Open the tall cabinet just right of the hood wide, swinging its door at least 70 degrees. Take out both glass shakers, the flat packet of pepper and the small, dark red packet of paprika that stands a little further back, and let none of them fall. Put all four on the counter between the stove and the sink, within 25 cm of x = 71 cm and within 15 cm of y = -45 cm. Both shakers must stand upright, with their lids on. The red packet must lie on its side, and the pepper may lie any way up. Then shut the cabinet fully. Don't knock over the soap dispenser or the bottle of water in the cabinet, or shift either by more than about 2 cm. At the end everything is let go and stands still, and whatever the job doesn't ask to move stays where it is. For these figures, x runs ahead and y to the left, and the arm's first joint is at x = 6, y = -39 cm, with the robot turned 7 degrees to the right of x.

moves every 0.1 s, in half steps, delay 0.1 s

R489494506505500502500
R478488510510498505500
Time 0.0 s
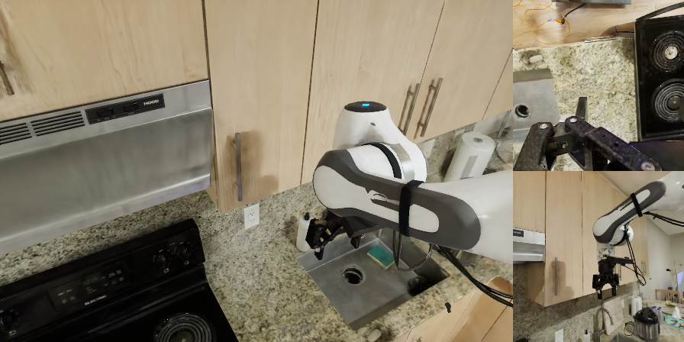C538 R545660383498600495407496463088e593573278

R453474522521498509500
R428462531530496512500
R405448537540496517500
R393440540546498521500
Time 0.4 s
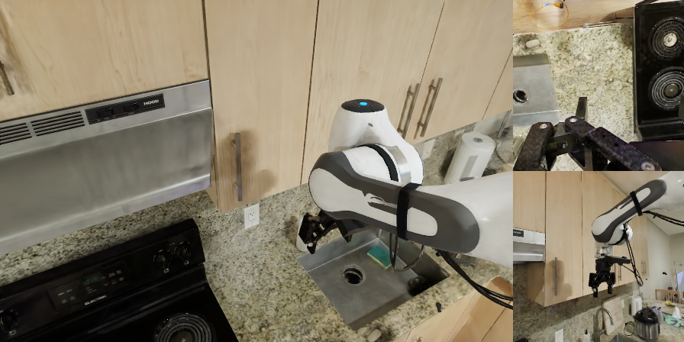C538 R539658387495600504408497460088e593573277

R387436542549498522500
R389436541550498524500
R391438540550498524500
R391438540550498524500
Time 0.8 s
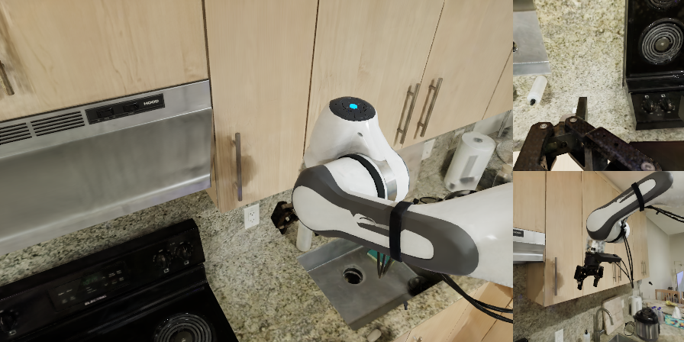C538 R523648395485595528410498457088e593574275

R393440540549496522500
R394440542549496522500
R405444542546498519500
R413452543540498517500
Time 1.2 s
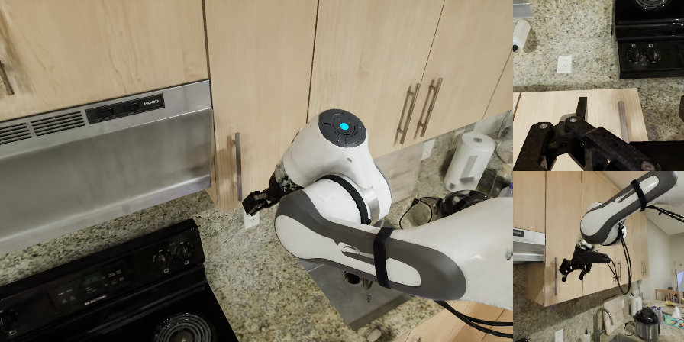C538 R506639401473583549411498454088e592574274

R435464537532500512500
R450474533525500510500
R470484524515500505500
R485490516510502503500
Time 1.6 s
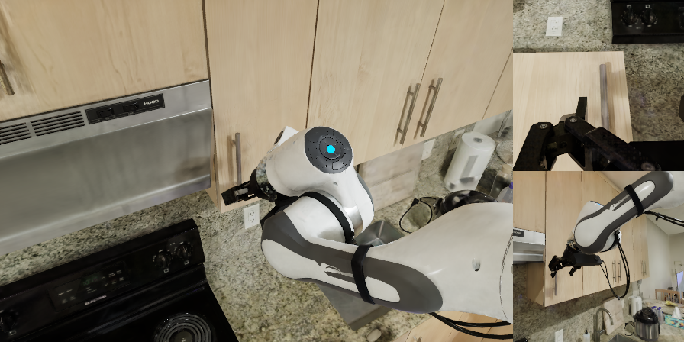C538 R495633405467571562412500453088e588574275

R493492511505502502500
R495492510
R495492508
R495492508
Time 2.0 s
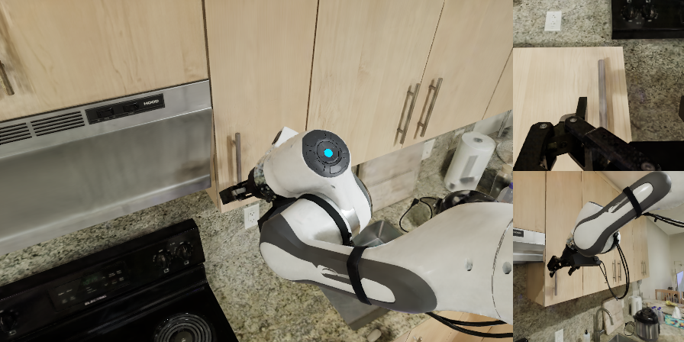C538 R495633406466571562412500453088e587573275

R496494508
R496496506
R497498503
hold
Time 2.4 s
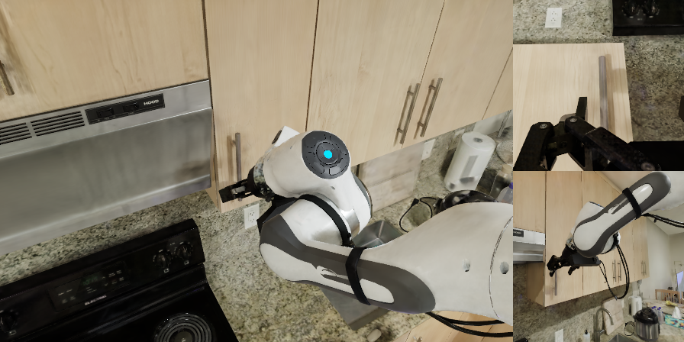C538 R495632407466570563411500454088e586573275

hold
hold
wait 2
R499504515499500498489
R499510532497500497489
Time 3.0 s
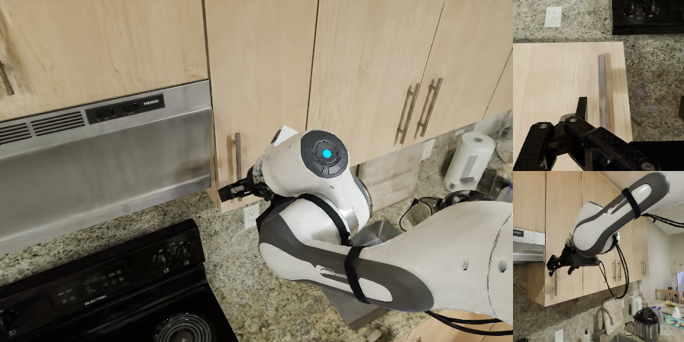C538 R494632407466570564411500454086e586573276

R496516563494500496468
R492524588490498495476
R486524599489498493466
R479522599491496493476
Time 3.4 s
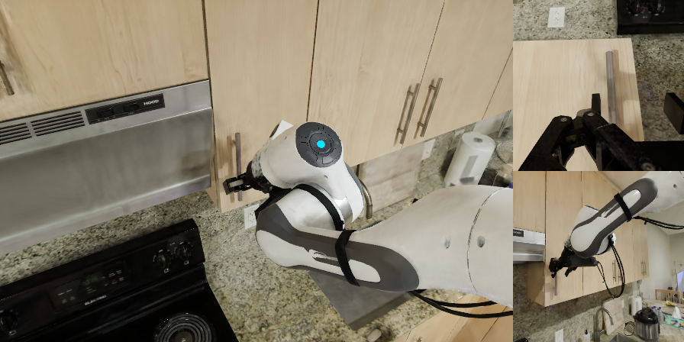C538 R494634414468571563411500455060e583572282

R474516584493496494480
R474508567494494496490
R481504541496494495500
R489500521496496495500
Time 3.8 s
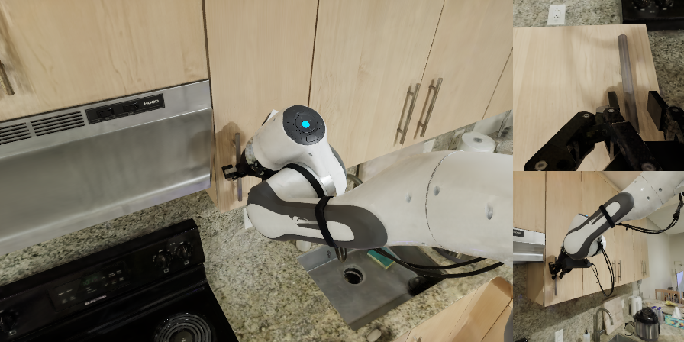C538 R491636427468573560411499455036e578570295

R498498505498496494464
R504498499498496494464
R504500494498498494468
R506500493498498494478
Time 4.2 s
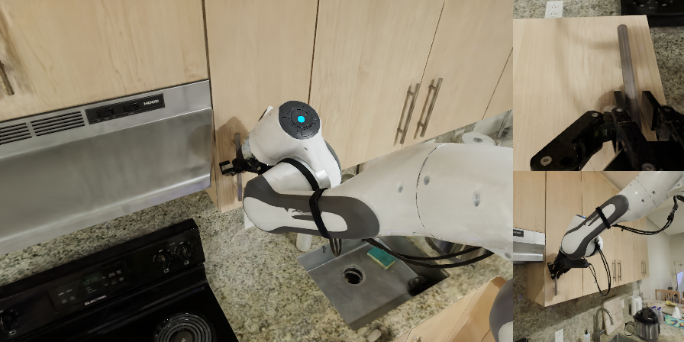C538 R490636429468573560411499454018e577570298

R504500492498496494487
R504500492499496496487
R502500493499498496487
R502500493
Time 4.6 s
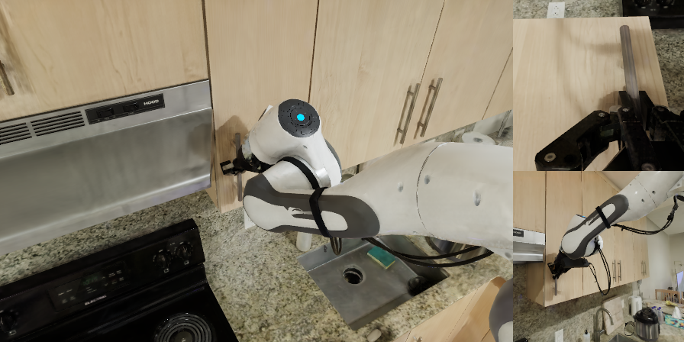C538 R490636429469574560411500454013e577570298

R502500493
R502500493
R502500493
R509500484500496500490
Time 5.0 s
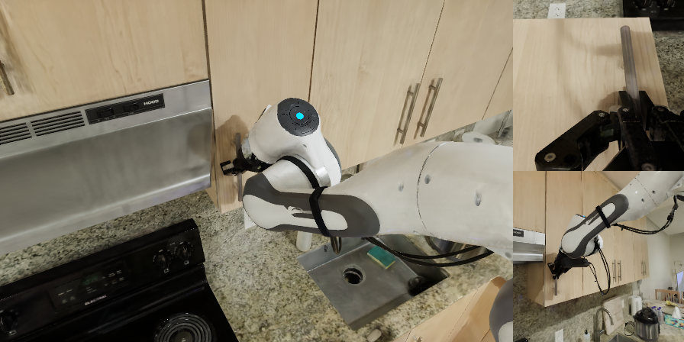C538 R490636429469574559412500453013e577570298

R516500475500492500490
R535500457500486500490
R551500441499482503490
R574500428499478503490
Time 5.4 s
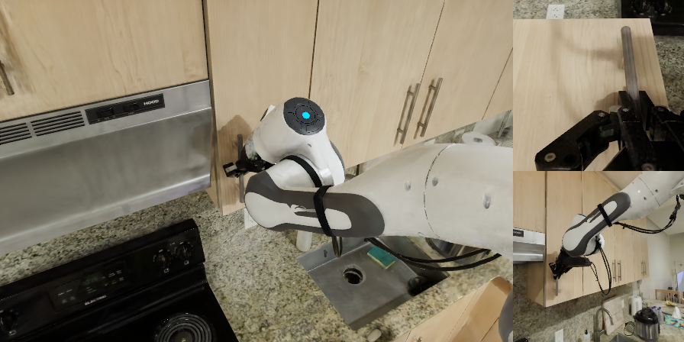C538 R492636427467575558414501449013e580570296

R593500417499476503490
R610500417501474504490
R622500421501474504490
R631500432500474504490
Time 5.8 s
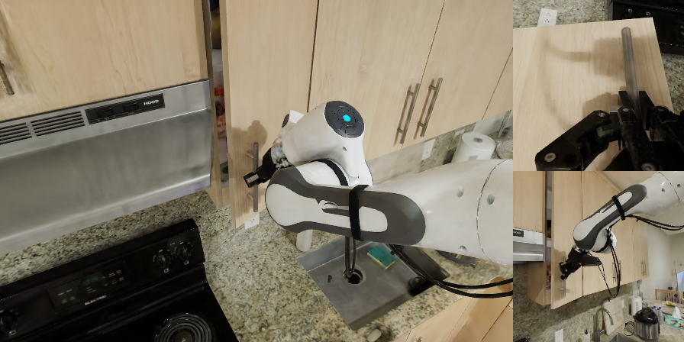C538 R502636417459575551423502436013e590571288

R635500444500474506490
R636500458500474506490
R634500470502474506490
R631500485502474506490
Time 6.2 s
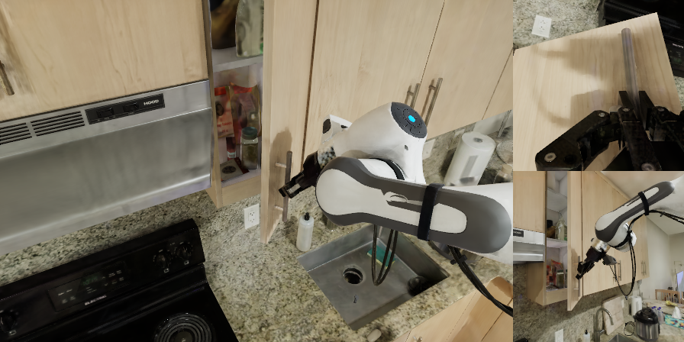C538 R520636409452576543435501424013e605575279

R628500495502474506490
R622500506502476506490
R614500515502476506490
R597500520500478504490
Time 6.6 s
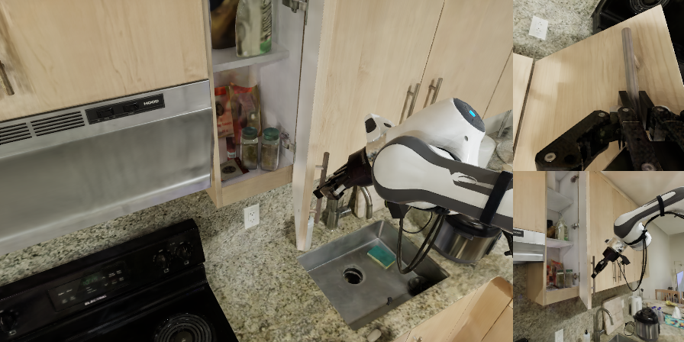C538 R538636409444575536447501415013e616580275

R580500521499482503490
R568500522498484501490
R562500524497486499490
R564500528497486497490
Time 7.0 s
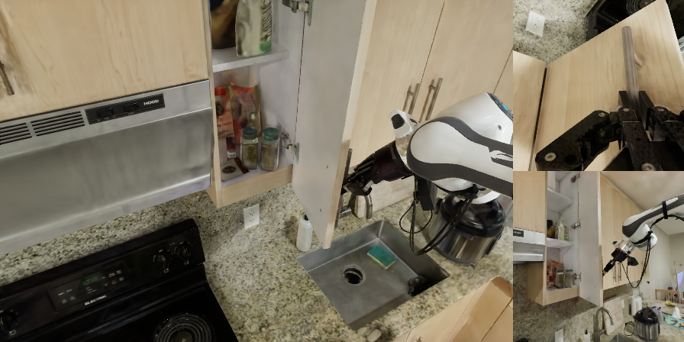C538 R549636412439573530457501410013e621582278

R569500532497486497490
R566500533499490496490
R564500534499492496490
R550500526
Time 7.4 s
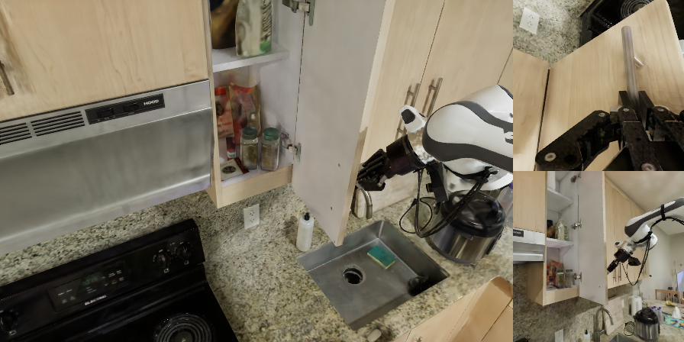C538 R556636415436573524466500406013e623581282

R539500520
R532500516499506496490
R528500513499506496490
R528500513499506496490
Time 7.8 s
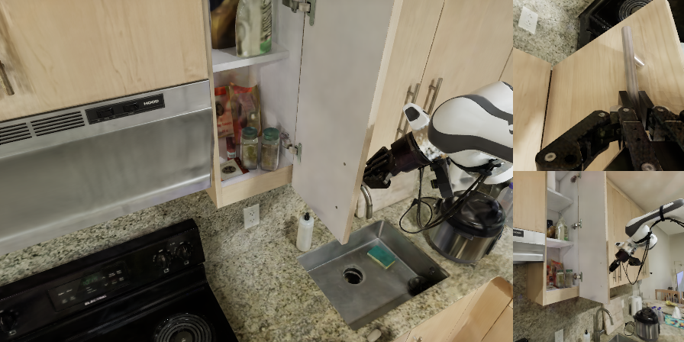C538 R558636416435573522468500405013e623581284

R526500512499506496490
R526500512499506496490
R523500511499506496490
R523500511499506496490
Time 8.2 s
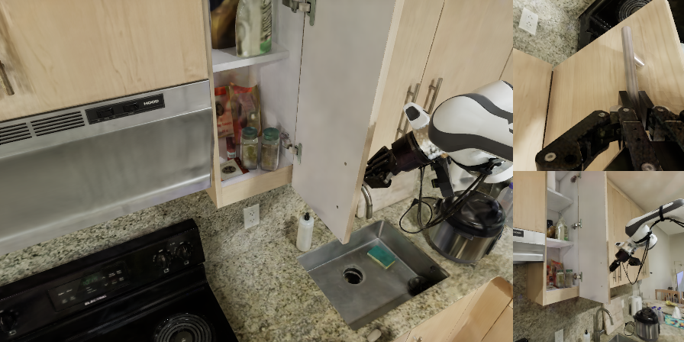C538 R558636416436573521468500405013e623581285

R521500509499506498490
R518500508499506498490
R517500506499506498490
R517500505
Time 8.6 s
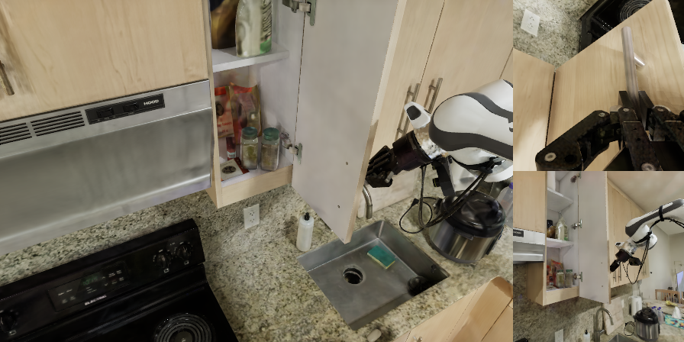C538 R559636417436574522468500405013e623581285

R517500505
R517500505
R517500505
R517500505
R517500505
R517500505
R517500505
R517500505
R517500505499506498514
R517500505499506498513
R517500505499506498513
R509496507
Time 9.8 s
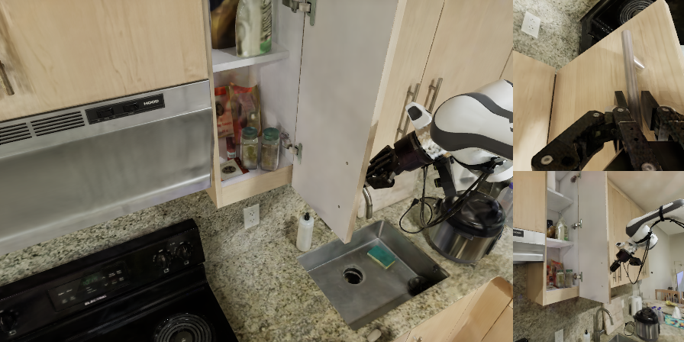C538 R561636417437574522467500405023e623581285

R498496505
R493496505
R492498503
R492498503
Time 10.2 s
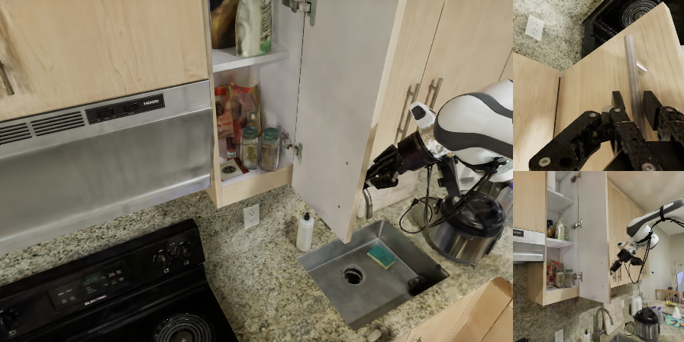C538 R562636417437574522466500406026e622581284

R492498503
R492498503
R495498504
R513498500
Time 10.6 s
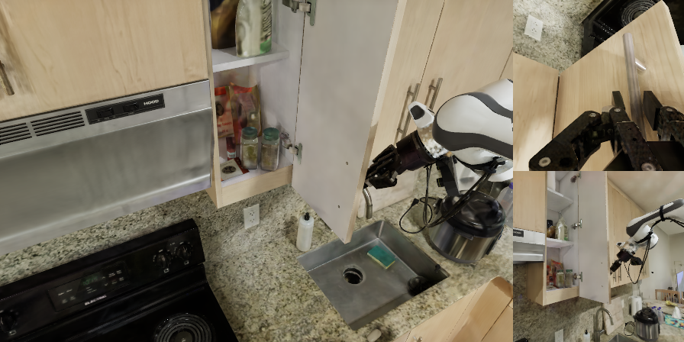C538 R561636417437574522466499406026e622581284

R529500498
R553496482502502499500
R571492467500506500500
R572480435499512498500
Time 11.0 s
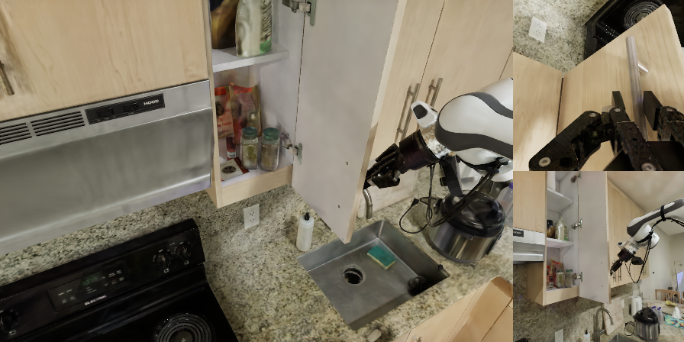C538 R564636417438575524465501406026e623581282

R563470406497518499500
R521464385497526499500
R485464380498532501500
R436472385500538500500
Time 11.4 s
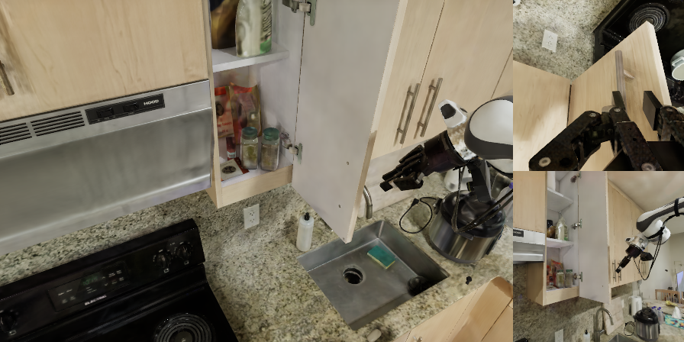C538 R573630408442576530455501411026e622585270

R405480394501542502500
R384486413503546503500
R375490427504548505500
R371488452505550507500
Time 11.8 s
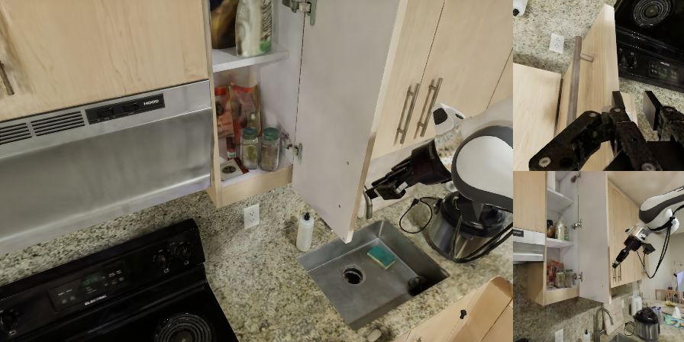C538 R558623394450576541437501422026e617592252

R371486475505552509500
R378482511507550508518
R382480539507548508518
R392480570505544509528
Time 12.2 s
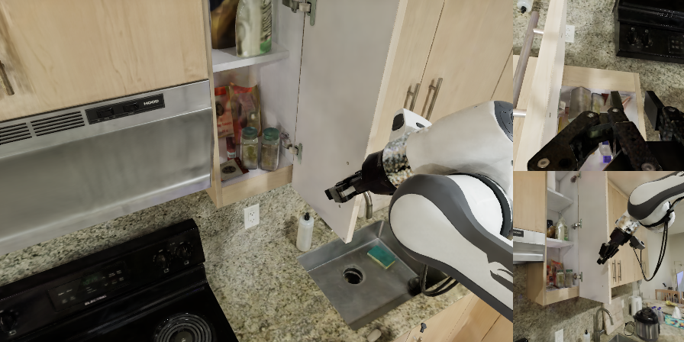C538 R537618389460572556420502440033e608594245

R394478593503540508519
R403478602503534508519
R410480604500532506510
R431488590500524504513
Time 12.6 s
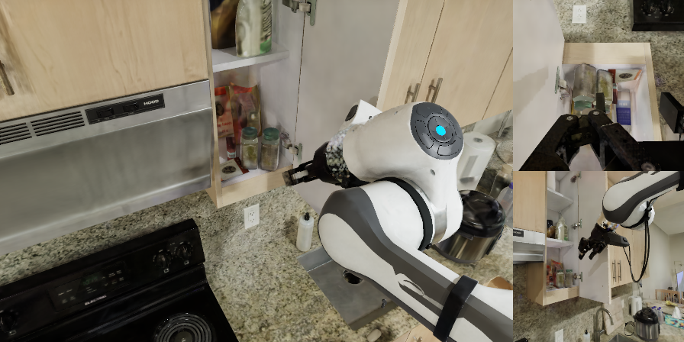C538 R519612399470567568409502458065e593587250

R451494574499520503505
R475500554498512501500
R495504538496508501500
R505508526496506500500
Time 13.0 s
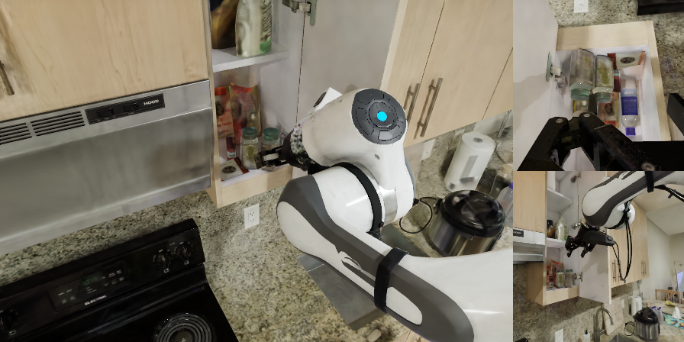C538 R512610405473566570407501464070e584582256

R510510522
R511512519
R511514517
R510514515
